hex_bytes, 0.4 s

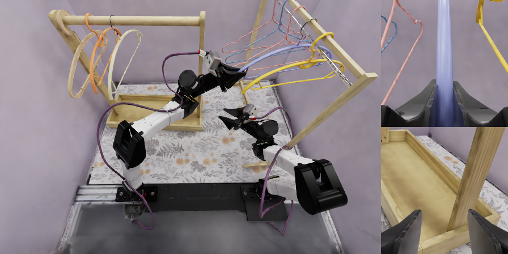R 138 603 434, -81 -21 54, 58 -19 79, 40. L 175 403 473, 88 -42 22, 24 0 -97, 12. Camera 850, -2 86 52, 100 2 0

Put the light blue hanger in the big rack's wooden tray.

80080080080080080094288E8067FB8037B27FFFFF
